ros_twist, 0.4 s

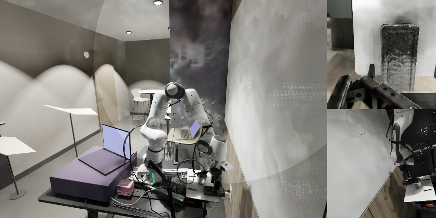R 412 -55 83, -4 3 -100, -9 100 3, 88. Camera 298 -993 798, -22 95 -22, 98 22 0

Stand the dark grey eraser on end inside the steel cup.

twist: {linear: {x: -0.001, y: 0.000, z: -0.013}, angular: {x: 0.00, y: 0.00, z: 0.00}}
gripper: {position: 0.089}
